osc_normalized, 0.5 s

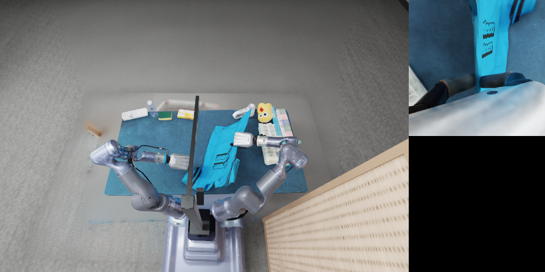R 354 -207 302, 5 19 -98, 26 95 20, 0, tips 15 98 113, 1 103 143, -5 80 82, -21 78 76, -36 78 70. L 227 102 278, 6 -11 -99, -9 -99 10, 52, tips -9 84 134, 3 131 153, 12 75 84, 26 81 77, 40 82 66. Camera -178 -50 1375, 49 3 -87, 3 -100 -2

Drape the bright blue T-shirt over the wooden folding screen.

[-0.003, -0.004, 0.038, 0.005, 0.003, -0.001, 1.00, 0.000, 0.000, 0.000, 0.000, 0.000, 0.000, 0.000, 0.000, 0.000, 0.000, 0.000, 0.000, 0.000, 0.000, 0.000, 0.012, 0.035, 0.002, 0.000, 0.000, 0.000, -0.21, 0.000, 0.000, 0.000, 0.000, 0.000, 0.000, 0.000, 0.000, 0.000, 0.000, 0.000, 0.000, 0.000, 0.000, 0.000]
